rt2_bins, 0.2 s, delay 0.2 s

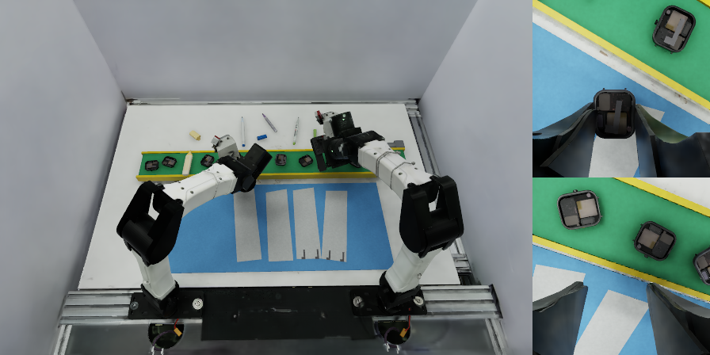R 404 -171 110, 53 17 -83, 31 -95 1, 54. L 354 134 90, 62 35 -70, 50 -87 0, 36. Camera -162 26 962, 52 0 -86, -1 -100 -1

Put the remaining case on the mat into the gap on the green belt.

0 128 128 128 128 128 128 99 143 116 128 127 128 124 171
